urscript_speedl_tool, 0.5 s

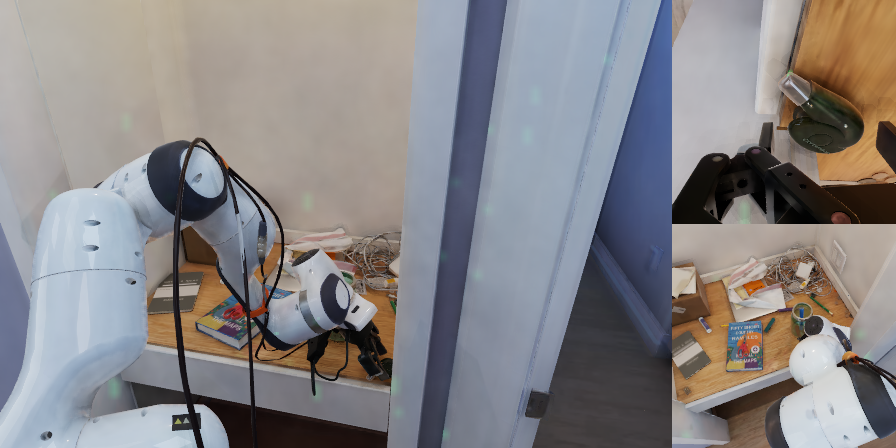R 113 736 764, 52 85 -2, 6 -1 100, 76. Camera 761, 0 43 90, 100 0 0

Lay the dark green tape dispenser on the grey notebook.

speedl(in_tool([0.000, -0.001, 0.002, 0.00, 0.00, 0.00]), a=5)
rq_move(34)
